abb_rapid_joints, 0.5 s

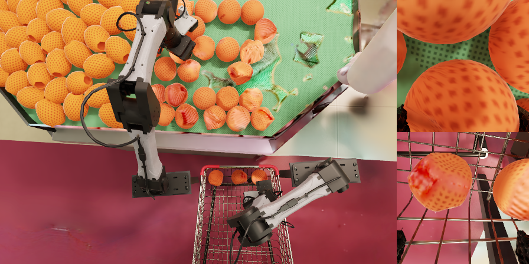R joints 118 181 57 30 -5 24, -92 -123 -371, -2 -10 -99, 100 6 -3, 93. L joints -13 128 117 -73 4 25, 444 160 91, 7 -9 -99, -63 -78 2, 73. Camera 15 30 896, 17 11 -98, -7 -99 -12
T_ROB_R: MoveAbsJ [117.9,181.4,57.2,30.1,-4.6,24.2], vmax, fine, tool0;
T_ROB_R: g_MoveTo 93.1;
T_ROB_L: MoveAbsJ [-13.3,128.4,117.3,-73.3,4.1,24.9], vmax, fine, tool0;
T_ROB_L: g_MoveTo 73.4;

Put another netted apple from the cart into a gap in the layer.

T_ROB_R: MoveAbsJ [118.6,181.6,57.8,34.9,-7.7,25.5], vmax, fine, tool0;
T_ROB_R: g_MoveTo 94.0;
T_ROB_L: MoveAbsJ [-12.6,128.2,117.7,-71.5,4.1,25.7], vmax, fine, tool0;
T_ROB_L: g_MoveTo 66.5;
